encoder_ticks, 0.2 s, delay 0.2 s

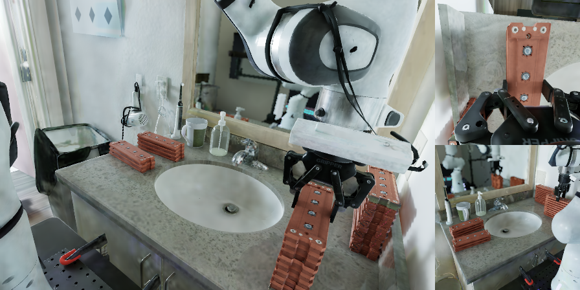R joints -21 -3 -24 -130 -1 127 -49, 357 -367 150, 0 0 -100, -4 100 0, 61. Camera -44 -374 401, 81 45 -38, 52 -85 11
1807,2017,1769,571,2035,3497,1495,61

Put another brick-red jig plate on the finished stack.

1807,2015,1769,567,2034,3501,1496,26
